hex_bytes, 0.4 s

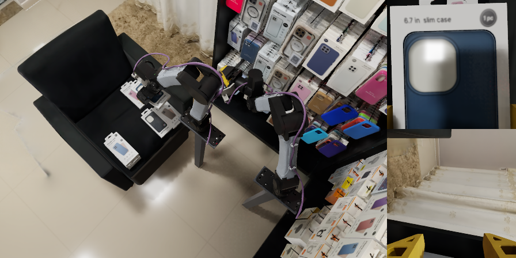R 132 1092 652, -71 26 65, -21 -97 16, 44. L -201 1150 597, -32 91 25, 62 1 78, 85. Camera 1473, 0 94 34, 100 0 0

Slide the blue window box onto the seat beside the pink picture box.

80C7FE7FD7F780480882D9CE5F8B8C7587DD7B632A
